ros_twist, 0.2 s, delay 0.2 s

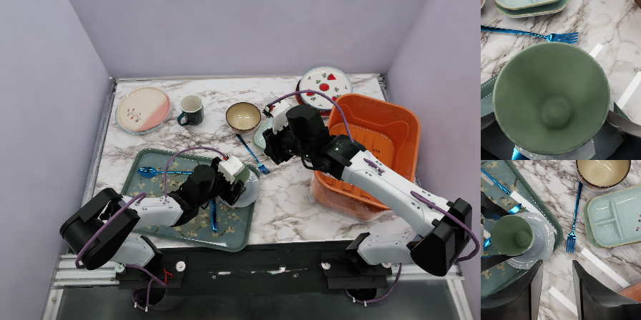R 280 -53 234, 60 54 -59, 67 -75 0, 32. L 253 47 76, 61 -69 -38, -75 -66 0, 71. Camera -167 35 948, 49 0 -87, -1 -100 -1

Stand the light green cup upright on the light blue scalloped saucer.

right_twist: {linear: {x: 0.000, y: 0.000, z: 0.000}, angular: {x: 0.00, y: 0.00, z: 0.00}}
right_gripper: {position: 0.032}
left_twist: {linear: {x: -0.005, y: 0.007, z: -0.039}, angular: {x: 0.04, y: 0.06, z: -0.03}}
left_gripper: {position: 0.030}
